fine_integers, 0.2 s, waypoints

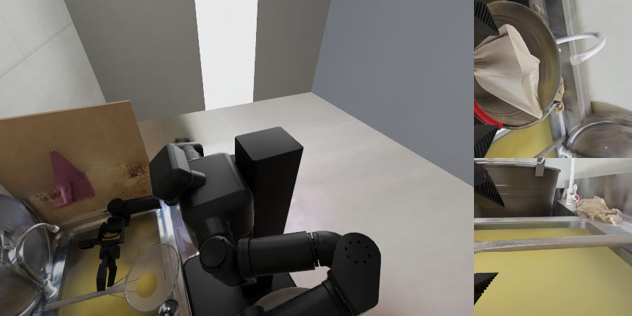R 428 -24 298, 19 92 -35, -3 -35 -94, 81. L 265 345 532, 78 -20 -60, -26 -97 -2, 108. Camera 69 500 1267, -29 -73 -62, -93 37 0
42835,-2435,29828,-19250,1577,-1592,8147,26501,34467,53201,26982,-3667,13545,10780

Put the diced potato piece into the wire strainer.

42099,-3666,34075,-20903,2531,-2606,8542,26501,34468,53201,26982,-3667,13545,10780
